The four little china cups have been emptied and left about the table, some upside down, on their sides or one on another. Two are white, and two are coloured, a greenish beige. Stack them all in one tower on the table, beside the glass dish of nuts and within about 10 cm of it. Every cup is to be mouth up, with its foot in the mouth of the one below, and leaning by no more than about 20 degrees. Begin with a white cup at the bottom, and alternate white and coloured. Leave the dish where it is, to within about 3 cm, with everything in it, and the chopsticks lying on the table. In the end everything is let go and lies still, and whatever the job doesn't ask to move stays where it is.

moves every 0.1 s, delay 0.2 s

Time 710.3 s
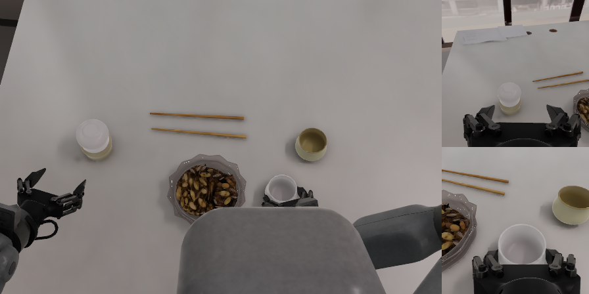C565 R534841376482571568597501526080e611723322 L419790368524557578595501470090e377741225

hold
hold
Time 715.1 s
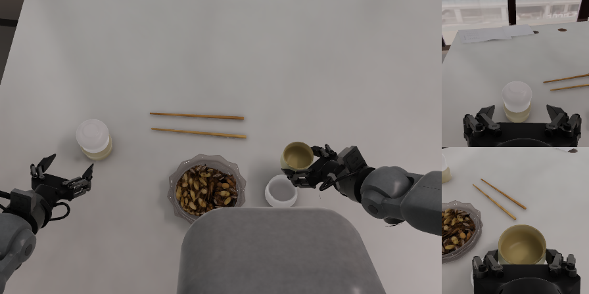C565 R539821386450571550571501570075e627702307 L418811386523553582596501472090e369739248

R486510480500486500490 L502515519501499499500
R493512490500491500490 L501508513
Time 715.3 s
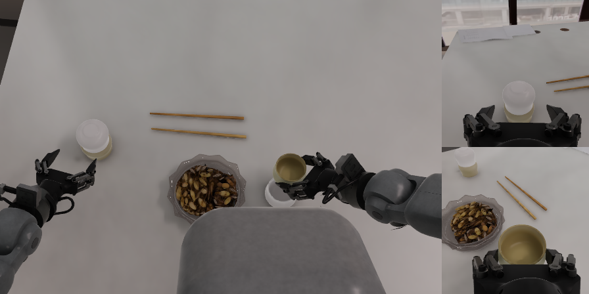C565 R534820379443571542560501580075e627701306 L419815391523551583596501473090e372746251

R498512495500494500490 L501506508
R500507498 L500502504
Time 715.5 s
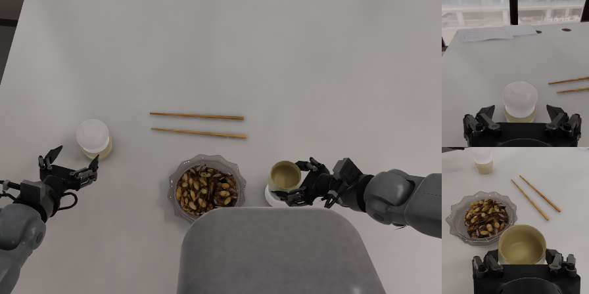C565 R532822375439570537553501585075e627701308 L419818394523551583596501473090e374750253

R501503500
hold
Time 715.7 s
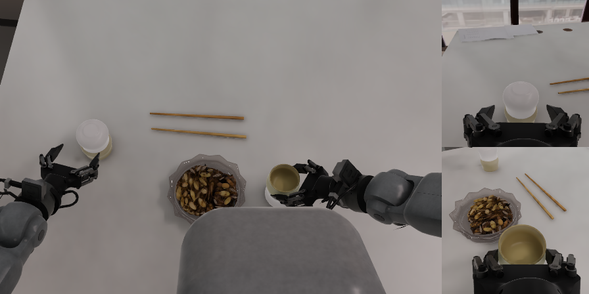C565 R531824375438570535550501586075e626702309 L419819396523551583596501473090e375751254

hold
hold
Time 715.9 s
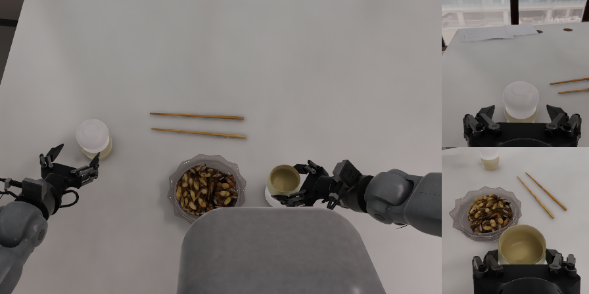C565 R531824375438570535550501587075e626702309 L419819396523551583596501473090e375752255

R500504500 L505506513
R500509500 L509511525500500499500
R500511500 L510515529
R500510500 L506517529
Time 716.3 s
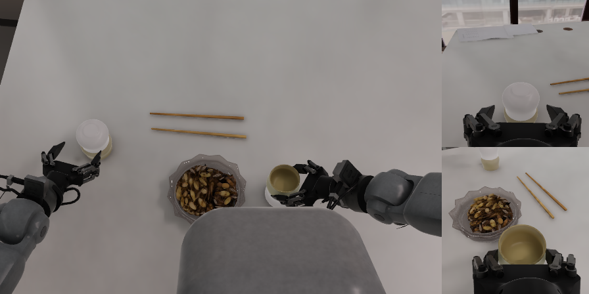C565 R531825375438570535550501587075e625702310 L420820399523551583596501473090e376754257

R500506500 L504515523
R500504501 L503511517
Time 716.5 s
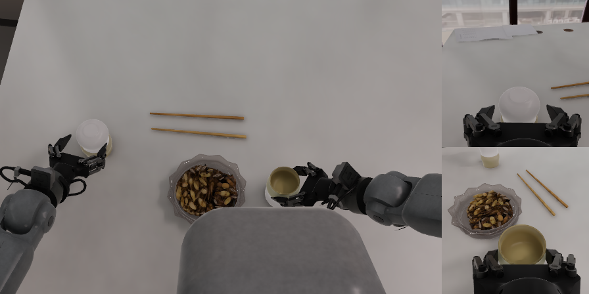C565 R532828374438570535550501587075e625703311 L423824406523550583596500473090e381759262

L501507510
L502504505
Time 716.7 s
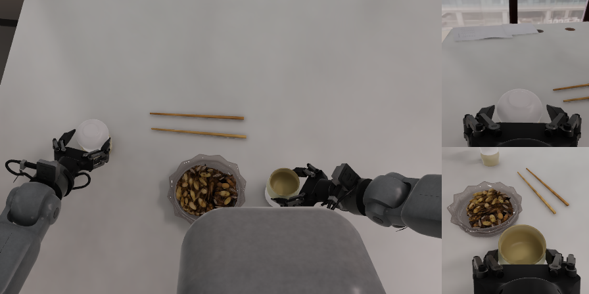C565 R532829374438570535550501587075e624704311 L423826409523550583596500473090e383761265

R500500501500500500514 L500501502500500500460
R500500501500501499514 L501500501500500500460
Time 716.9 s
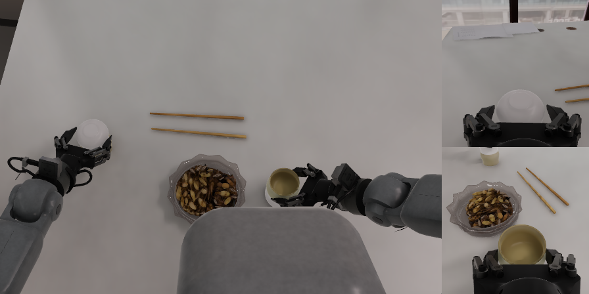C565 R532829374438570535550501587075e624704311 L423827411523550583596500473090e384762267

R500499500500500500513 L500500500500500500460
R499499498500500500505 L500500500500500500460
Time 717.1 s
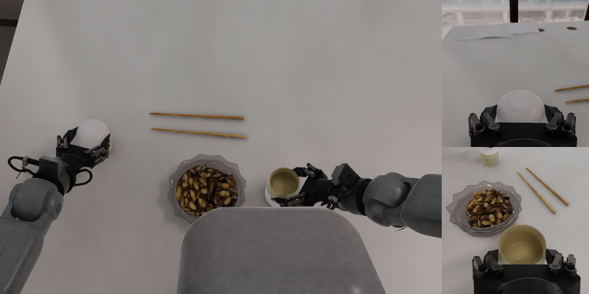C565 R532829375439571535550500586084e624704311 L424827411523550583596500473074e384762267

R500500500 L500500500500500500460
L500500500500500500460
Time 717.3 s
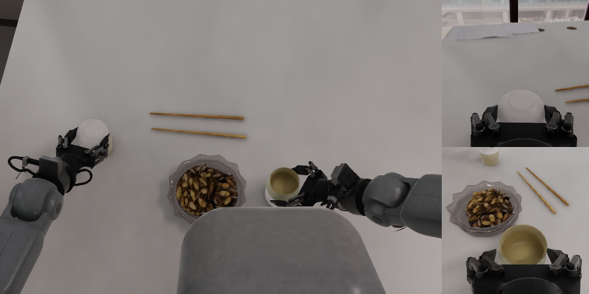C565 R531829375438570535550501587088e624704311 L424827411523550583596500473075e384762267

hold
R506489496 L500488500
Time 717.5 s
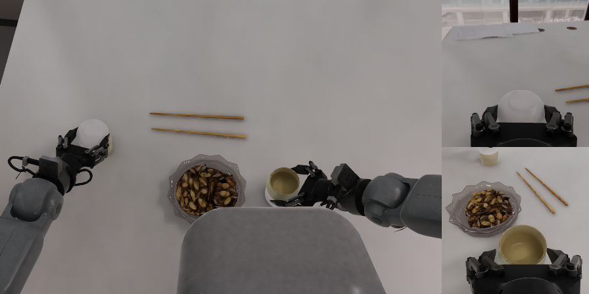C565 R532829375438570535550501587088e624704311 L424827411523550583596500473075e384762267

R513478492 L500476500
R520467491 L510466501498499493490
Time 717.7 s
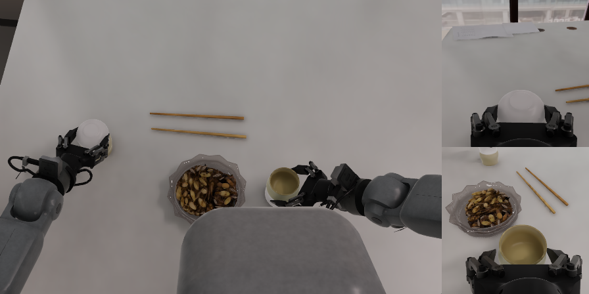C565 R532828374439571535550501587088e625703309 L424827411523551583596500473075e383762267

R523462490 L521465501495498485490
R517462498502500507500 L536468501493498480490
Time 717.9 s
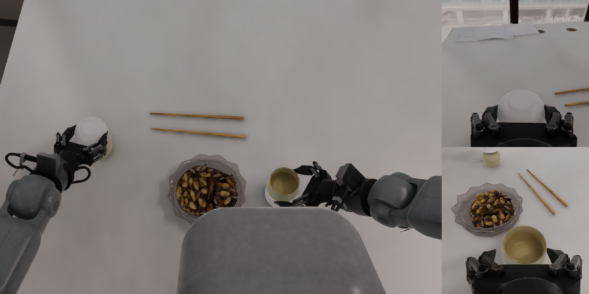C565 R534824372438571534549501587088e628701306 L424822411524551582596498474075e383761267

R511464507503499514500 L545471502492497478490
R503471524504499519500 L550474503492497477490
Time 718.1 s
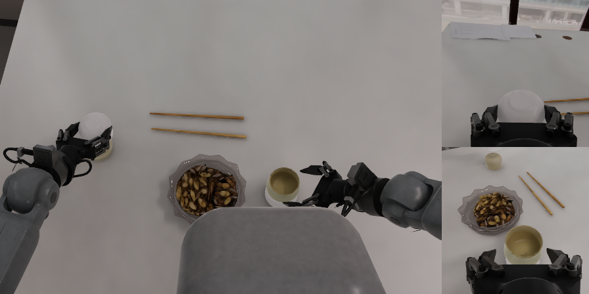C565 R537816370437570534549502587088e632699298 L429817411528553580596485476075e383762267

R494472538505499522500 L549477503493497477490e512509512
R485481541504497522500 L550480502492496477490e511508513
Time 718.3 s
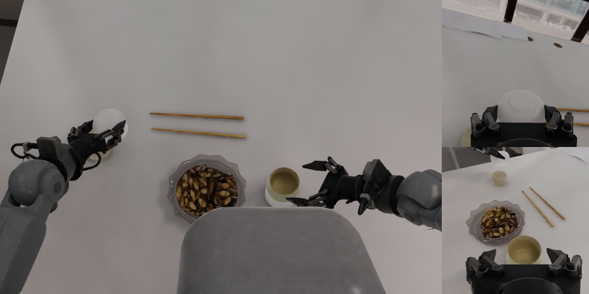C565 R538807373425557535546507588088e633699295 L442811411537552577591463481075e388766269

R480488540504496522500 L552482501491497477490
R478494536503496520500 L560482500490498474490
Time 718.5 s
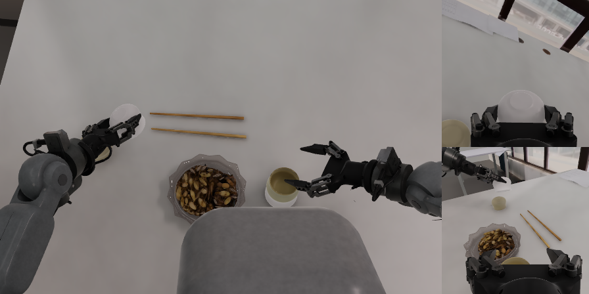C565 R536802379418546535544511589088e632701298 L449808411542550576586451485075e390768271

R477498532503496518500 L560482502490497473490e526516512
R477498528503496517500 L559483503490496473490e524513513
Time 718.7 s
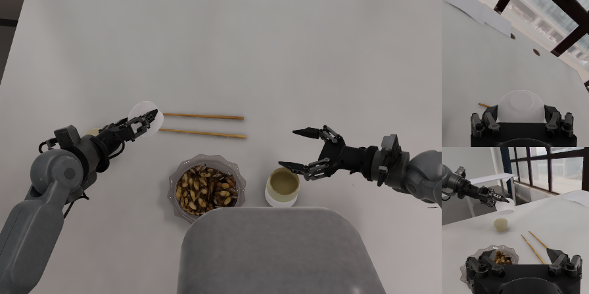C565 R532798387411530534540515591088e627706306 L461805411549547573576436491075e395771273

R476499526503497516500e473549520 L559485502489496474490
R476500523502498515500e474549514 L558487500489497475490
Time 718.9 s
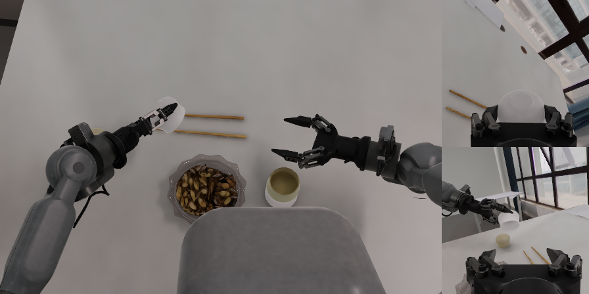C565 R528795394407517532535518592088e622713313 L473801412556542571561421498075e401775275

R476499521502498515500 L552487501491497477490e525511508
R478501515502498512500 L538490502493497482490e514505507
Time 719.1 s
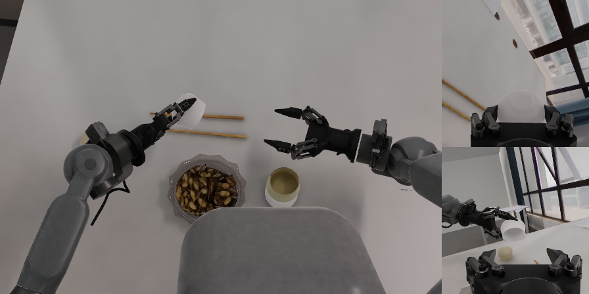C565 R522794400404503529529521593088e615724318 L489797411564535569541409508075e408778278

R479501512502499510500 L533493500494498486490
R485501507501499507500 L523495500496498490490
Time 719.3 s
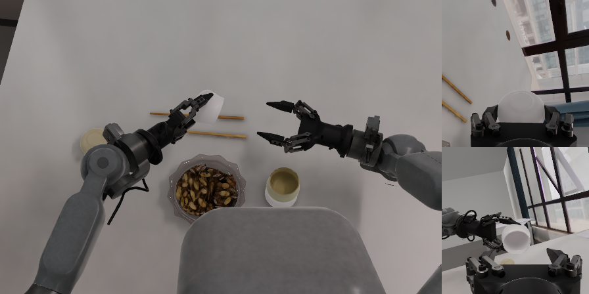C565 R519793402404496528527522594088e611730319 L495795412566530569531406512075e412780279

R489502504500499505500e489522497 L515497500497499494490
R495501502e496514495 L505500501498500497490e496498503
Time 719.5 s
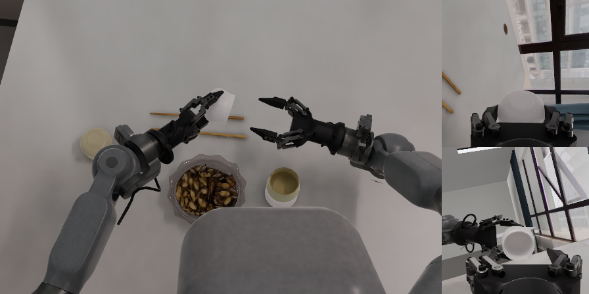C565 R515793404404488527524522595088e606737321 L503793412568526569521404516075e416781280

R499501502 Le493497503
L498499501
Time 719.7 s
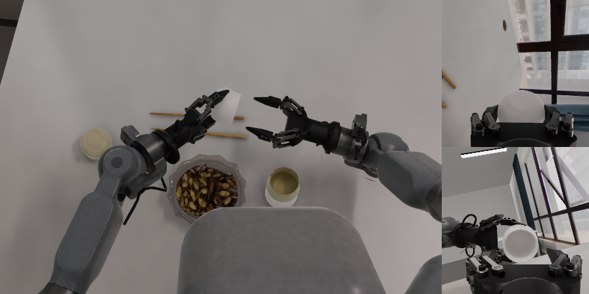C565 R514793405404486526523523595088e604740321 L505794412568526568518403518075e416781280

hold
L500498500
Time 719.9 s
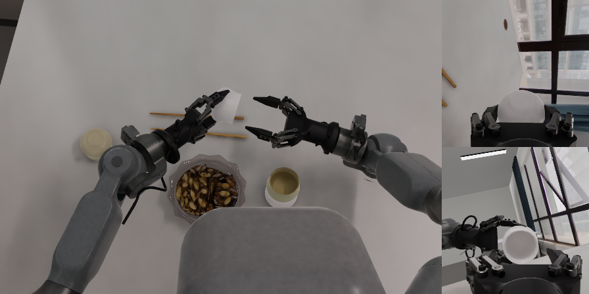C565 R514793405405486526523523595088e604740320 L504794412568526568519403518075e416781281

hold
hold
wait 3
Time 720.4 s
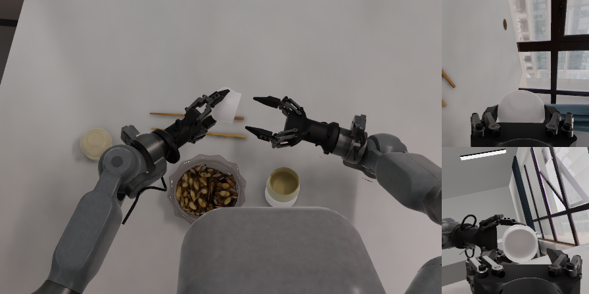C565 R514793405405486526523523595088e604741321 L504794412568526568518403518075e416781281

R486498504
R472496508501499500500
R462493508
R463493509
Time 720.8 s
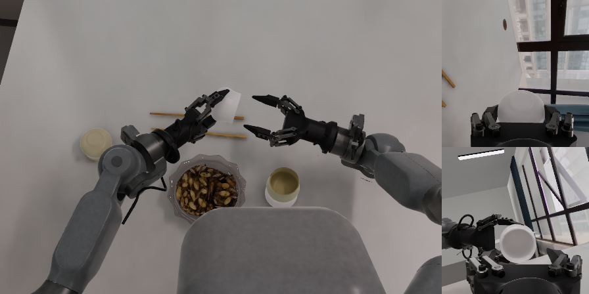C565 R509793406405486527523523594088e602741322 L504794412568526568518403518075e415781281

R472495507e490506504 Le491496503
R478496504e493507501 Le490495504
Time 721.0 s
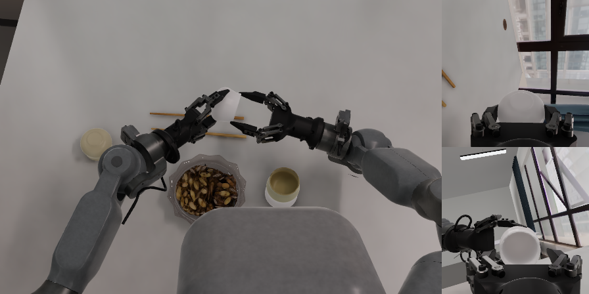C565 R504792408405486526523523595088e600741324 L504794412568526568518403518075e415781281

R488496504
R493499501
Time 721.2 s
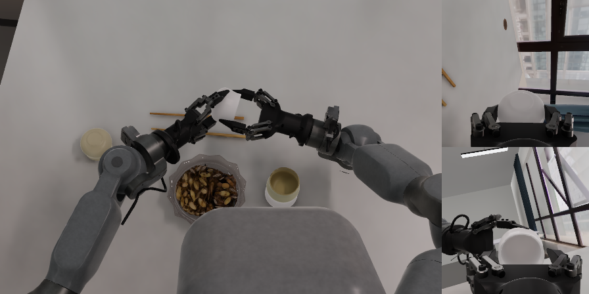C565 R499791409404487525522522595088e597742325 L504794412568526568518403518075e414780281

R497500500500500500460
R499500500500500500460
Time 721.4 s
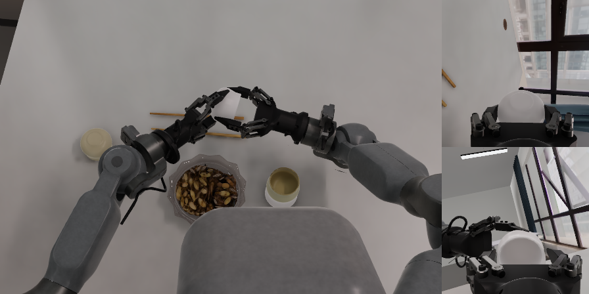C565 R497791410404486526522522595088e597743325 L504794412568526568518403518075e413780281

R499500500500500500460
R500500500500500500460
